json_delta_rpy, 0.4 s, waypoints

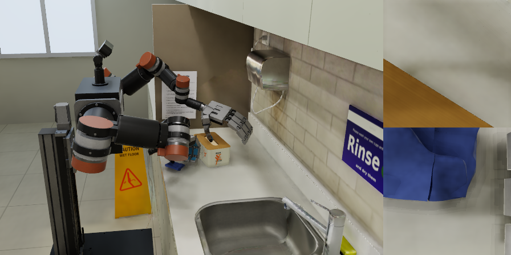R 348 -15 24, -3 -4 -100, -94 -34 4, 33, tips -98 -65 136, -100 -112 136, -72 -125 131, -47 -143 128. L 578 34 117, 18 35 -92, 97 -21 11, 144, tips -104 37 147, -158 206 126, -126 220 127, -95 235 127. Camera 173 -1768 840, 13 93 -34, 99 -14 0

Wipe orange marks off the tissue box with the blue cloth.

{"right": {"position": {"x": 0.2, "y": 0.1, "z": -1.5}, "grip": 0.25, "thumb": {"thumb_x": 0.0, "thumb_y": -0.1, "thumb_z": -0.1}, "index": {"index_x": 0.2, "index_y": 0.3, "index_z": -0.1}, "middle": {"middle_x": 0.2, "middle_y": 0.3, "middle_z": -0.1}, "ring": {"ring_x": 0.2, "ring_y": 0.3, "ring_z": -0.2}}, "left": {"position": {"x": -0.2, "y": 0.0, "z": 0.1}, "grip": 1.00, "index": {"index_x": -0.5, "index_y": 0.7, "index_z": -0.5}, "middle": {"middle_x": 0.0, "middle_y": -0.1, "middle_z": 0.0}, "ring": {"ring_x": -0.3, "ring_y": 0.5, "ring_z": -0.3}}}
